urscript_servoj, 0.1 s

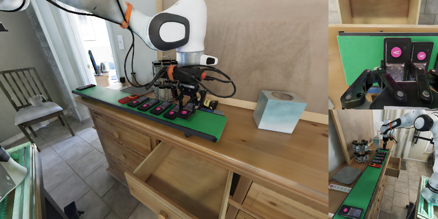R joints -29 32 1 -86 0 119 -41, 625 -332 87, 1 0 -100, -24 97 -1, 53. Camera 250 -611 335, 59 66 -47, 73 -68 -4
servoj([-0.4987, 0.5603, 0.0107, -1.4978, -0.0068, 2.0816, -0.7149])
rq_move(100)

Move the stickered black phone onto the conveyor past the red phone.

servoj([-0.4932, 0.6339, 0.0092, -1.3933, -0.0113, 2.0329, -0.7122])
rq_move(218)
